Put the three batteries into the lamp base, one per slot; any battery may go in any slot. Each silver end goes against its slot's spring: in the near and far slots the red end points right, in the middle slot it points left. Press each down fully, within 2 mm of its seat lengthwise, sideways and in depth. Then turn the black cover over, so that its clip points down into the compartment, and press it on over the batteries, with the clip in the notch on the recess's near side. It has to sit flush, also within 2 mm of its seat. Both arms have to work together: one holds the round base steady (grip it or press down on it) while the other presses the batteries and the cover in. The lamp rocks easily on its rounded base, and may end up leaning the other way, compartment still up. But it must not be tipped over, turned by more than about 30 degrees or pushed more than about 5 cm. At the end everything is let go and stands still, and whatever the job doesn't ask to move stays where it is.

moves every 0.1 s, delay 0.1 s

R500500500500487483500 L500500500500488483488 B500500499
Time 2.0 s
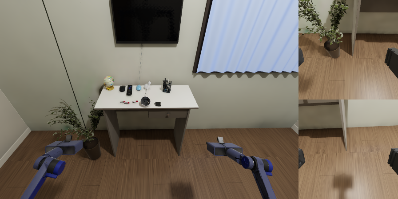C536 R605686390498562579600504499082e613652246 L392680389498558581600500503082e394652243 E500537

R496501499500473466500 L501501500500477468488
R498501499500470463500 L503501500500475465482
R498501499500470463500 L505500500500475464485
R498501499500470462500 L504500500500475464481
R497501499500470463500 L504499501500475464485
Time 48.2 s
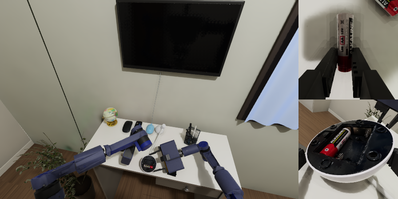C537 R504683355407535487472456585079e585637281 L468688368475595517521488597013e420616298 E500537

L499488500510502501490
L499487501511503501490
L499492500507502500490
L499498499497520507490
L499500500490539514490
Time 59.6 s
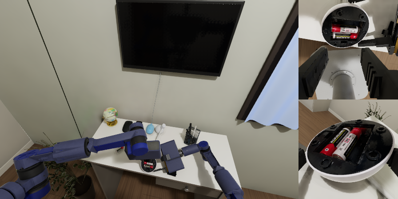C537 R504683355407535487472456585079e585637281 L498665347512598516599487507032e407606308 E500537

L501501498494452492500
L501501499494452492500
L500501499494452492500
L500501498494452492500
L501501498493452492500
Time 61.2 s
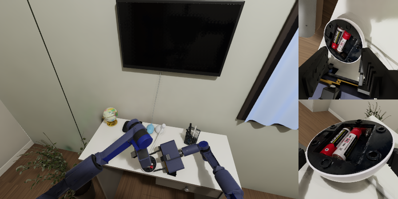C537 R504683355407535487472456585079e585637281 L493666355512598516468489594032e424625288 E500537

L445516559498481497500e498497507
L442523551496481497500e499496507
L446529538495483497500e500497506
L455530525495486498500e500497505
L468526513495491498500e500498504
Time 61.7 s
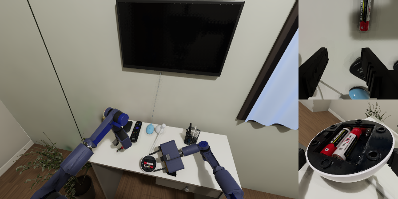C537 R504683355407535487472456585079e585637281 L463678381513598514438496579032e423624291 E500537

L482517506497495498500e500498503
L494506502e500499501
hold
hold
hold
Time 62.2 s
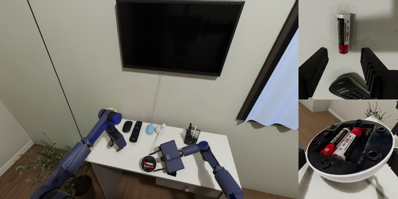C537 R504683355407535487472456585079e585637281 L456684383514598512433501574032e423624292 E500537

hold
L504505502
L507510504500501500500
L508510504
L507508503
L505507503e510495502
L503508502500501500500e510495501
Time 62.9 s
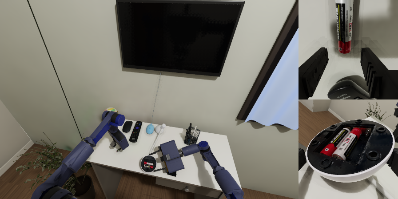C537 R504683355407535487472456585079e585637280 L459688385514598512434500575032e424622293 E500537

L501509500
L498510499
L498507499
L499503499
hold
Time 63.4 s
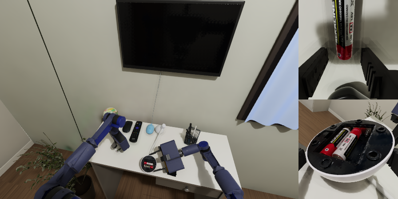C537 R504683355407535487472456585079e585637280 L460691385514598512434500576032e426622293 E500537

L499501500499500500468
L499501500499500501468
L500500500500500500482
L500500500500500500488
L500501500500500500488
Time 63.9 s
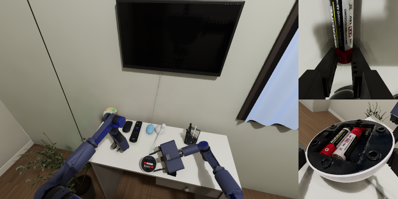C537 R504683355407535487472456585079e585637280 L459692385514598511435500576013e426622292 E500537

L500501500500500500488
L500495500504499498490
L500488501508499495490
L499488500508500494490
L499492499506500496490e506512483
L500492499507499496490e508512481
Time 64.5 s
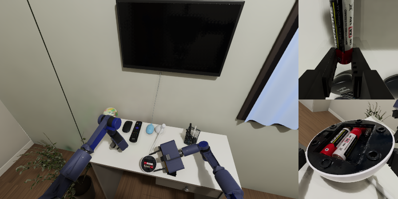C537 R504683355407535487472456585079e585637280 L459687386519596521434497575013e425628286 E500537

L502488500509499494490
L501488500509500493490
L500493499505500496490
L500499498505513504490
L500501500509527510490
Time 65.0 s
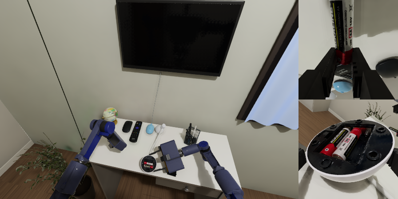C537 R504683355407535487472456585079e585637280 L459682386527590533437491577013e426634277 E500537

L499501500509529511490
L499501500509529511490
L500500500505516506490
hold
hold
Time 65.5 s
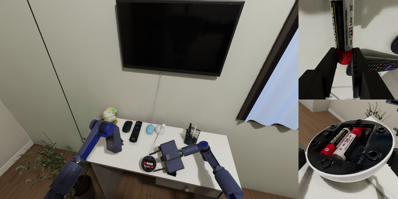C537 R504683355407535487472456585079e585637280 L459682386527590534477472593013e421635277 E500537

hold
L504496497502501501490e501502496
L517484487507506504490e502507486
L535471472512511505490e504512474
L551462457514514505490e505514466
L558459447514515503490e506513465
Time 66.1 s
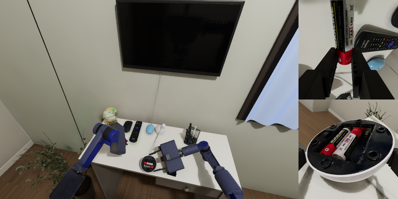C537 R504683355407535487472456585079e585637280 L470672378526586543489458590013e421638271 E500537

L553463448512514500490e506510468
L533476463507509500490e504506479
L512492485502503500490e501502493
L502499498
hold
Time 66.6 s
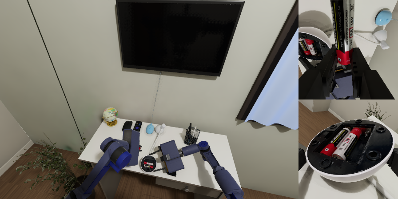C537 R504683355407535487472456585079e585637280 L489659360533580550505446584013e424642258 E500537

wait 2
L507510495502502500490e497503492
L524531483507506501490e492510473
L538545468510510500490e489513459
L532537468508510499490e490510465
L513516484503504500490e496504484
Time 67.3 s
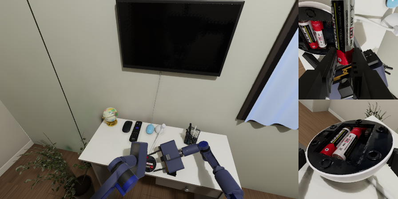C537 R504683355407535487472456585079e585637280 L500670352539574555512437576013e421645249 E500537

L501504496
hold
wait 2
L505501501
L509503502
L509503502500501499490
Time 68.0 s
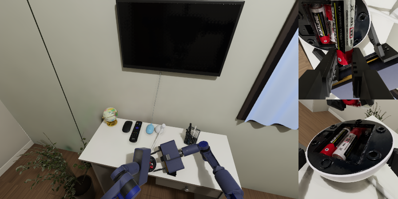C537 R504683355407535487472456585079e585637280 L503674350539573555514436575013e421646246 E500537

L508503501
L507503501
L506502501
L504501501
L504502501500501500490
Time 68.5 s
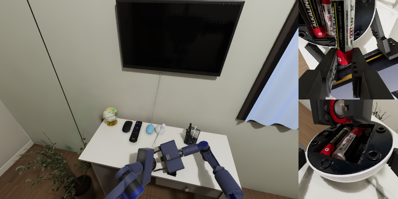C537 R504683355407535487472456585079e585637280 L507675351540573555514436575013e422645247 E500537

L504503502
L504502502
L504502501
L503502501499501499490
L503502501
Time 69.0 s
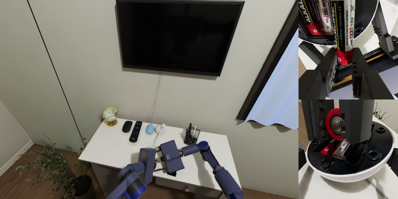C537 R504683355407535487472456585079e585637280 L509676352541573554515436575013e423645248 E500537

L503502501
L502502501
L500502501
L499503502
L498503502
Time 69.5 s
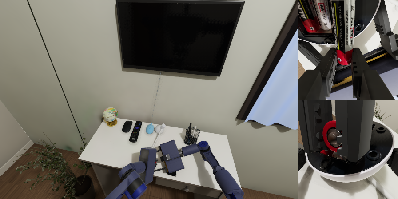C537 R504683355407535487472456585079e585637280 L510677352542573554515436575013e423645249 E500537

L498503502
L498503502
L498503502
L498502501
hold
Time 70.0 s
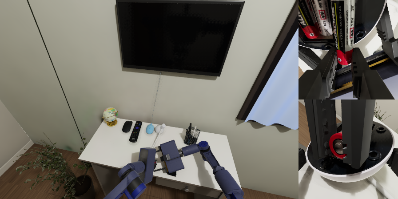C537 R504683355407535487472456585079e585637280 L509678353542573554515436575013e423645249 E500537

hold
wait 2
L500502501
L500503502
L500502502
L500501501500500500514
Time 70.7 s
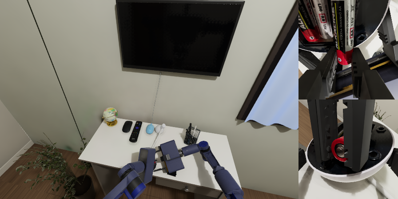C537 R504683355407535487472456585079e585637280 L509679354542573554515436575013e423645249 E500537

L500500500500500500507
hold
hold
hold
hold
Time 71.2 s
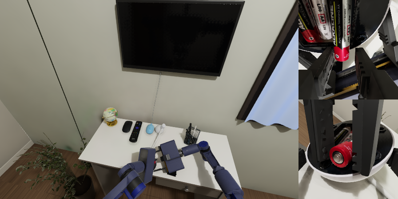C537 R504683355407535487472456585079e585637280 L509679354542573554515436575020e423645250 E500537

hold
hold
hold
L500501500500500500480
L500500500500500500480
L500500500500500500488
L500500500500500500488
L500501500500500500488
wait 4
L498500499
L496499499500499501490
L496500499
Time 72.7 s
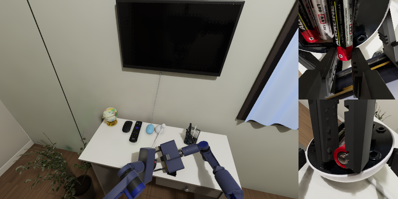C537 R504683355407535487472456585079e585637280 L509679354542573554515436575013e422645250 E500537

L496501500
L497501500
L498500499500498502490
L499499499500498503490
L499499501501498503490
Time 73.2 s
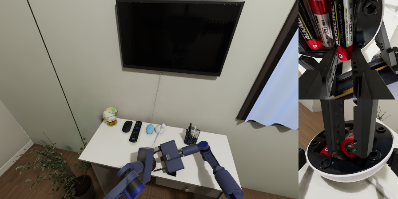C537 R504683355407535487472456585079e585637280 L507679354539574555515436575013e423645249 E500537

L498501502501497504490
L498502503501497505490
L497502502501497504490
hold
hold
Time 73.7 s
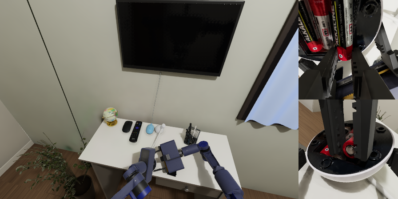C537 R504683355407535487472456585079e585637280 L506679354532575558516436575013e426644249 E500537

hold
hold
L500502502
L500503503
L500502502
hold
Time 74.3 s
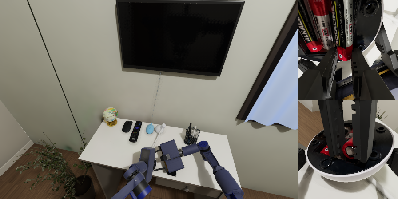C537 R504683355407535488472456585079e585637281 L507679355531575558516436575013e426644250 E500537

L499501500500500500514
L499501500500500500508
hold
hold
hold
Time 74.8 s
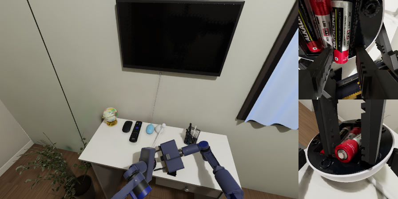C537 R504683356407535488472455585079e585637281 L507679355532575558515436575022e426644250 E500537

hold
hold
L500500498501500500506
L501499496502501500506
L502498496
L502499496502501501500
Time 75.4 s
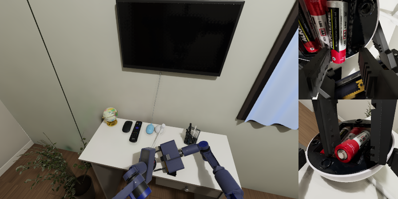C537 R504683355407535487472456585079e585637281 L507679355532574559516434574028e425644249 E500537

L502499496
L502499496502501500500
L501499498
L501500498502501500500
L502499497
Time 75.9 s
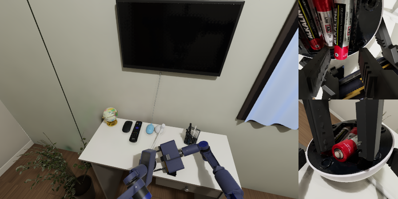C537 R504683355407535487471456585079e585637281 L507679353532572561518432571028e424645247 E500537

L502499496502501500500
L503498497503501500500
L503499497503501500500
L502499497503501500500
L502499496502501500500
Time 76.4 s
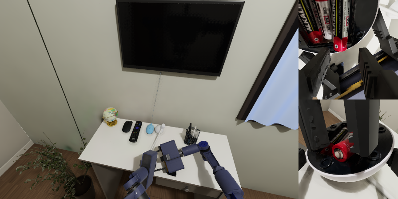C537 R504683355407535487471456585079e585637281 L508678352533569564520428567028e423645245 E500537

L502499497
L501500499501501500473
L500500500501500500473
L500500500500500500486
hold
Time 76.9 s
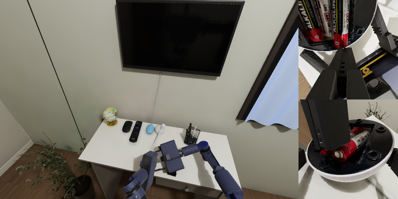C537 R504683355407535487471456585079e585637281 L508678351533568566520427565000e422646244 E500537

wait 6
L499502501
L498503502
L498504503
L498503503499499501500
L498501502
L498501502
